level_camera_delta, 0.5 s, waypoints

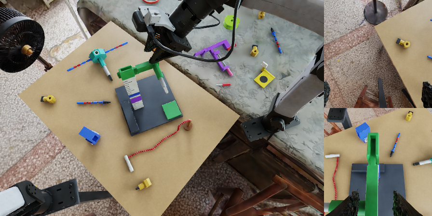R -36 421 313, -67 70 -27, -36 1 93, 36. L -520 401 198, -15 89 43, 94 -1 33, 94. Camera 709, -2 93 37, 100 2 0

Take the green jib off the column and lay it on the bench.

R483510493502500503499
